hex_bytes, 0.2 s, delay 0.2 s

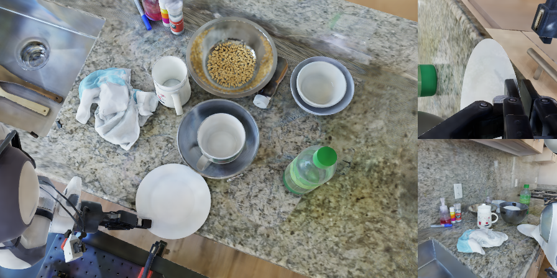R -159 955 59, 91 41 -10, -42 90 -9, 8. Camera 1145, 0 96 28, 100 0 0

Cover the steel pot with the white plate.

7B677E6998BC81280BFE9
